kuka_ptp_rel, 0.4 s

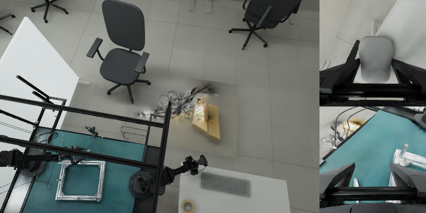R joints 18 12 50 -7 -44 -5, -155 -39 122, -37 87 -34, 89 43 14, 65. L joints -151 29 8 0 53 -2, -210 851 17, 0 1 -100, 86 51 0, 59. Camera -107 601 1652, -34 -6 -94, -17 99 0

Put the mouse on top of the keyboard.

L: PTP_REL {A1 0.08, A2 -0.10, A3 0.15, A4 0.02, A5 -0.23, A6 0.06}
L: GRIP(18.2)
